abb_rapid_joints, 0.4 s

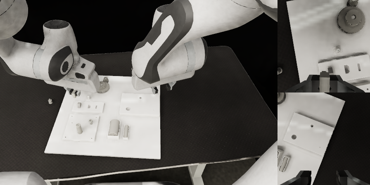R joints 19 4 -1 -147 0 152 47, 432 -117 154, 1 0 -100, 25 -97 0, 35. L joints 9 24 -13 -134 16 157 46, 509 191 77, 1 1 -100, -32 -95 -1, 12. Camera -122 3 726, 69 -5 -73, -7 -100 0
T_ROB_R: MoveAbsJ [18.6,4.2,-1.2,-147.2,0.2,151.8,47.5], vmax, fine, tool0;
T_ROB_R: g_MoveTo 35.3;
T_ROB_L: MoveAbsJ [8.5,24.1,-13.3,-134.0,15.7,157.1,45.5], vmax, fine, tool0;
T_ROB_L: g_MoveTo 11.7;

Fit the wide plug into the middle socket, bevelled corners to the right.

T_ROB_R: MoveAbsJ [14.7,-0.6,-4.4,-150.0,0.3,149.5,35.5], vmax, fine, tool0;
T_ROB_R: g_MoveTo 40.4;
T_ROB_L: MoveAbsJ [3.4,23.0,-12.7,-135.9,12.8,157.7,32.9], vmax, fine, tool0;
T_ROB_L: g_MoveTo 0.0;
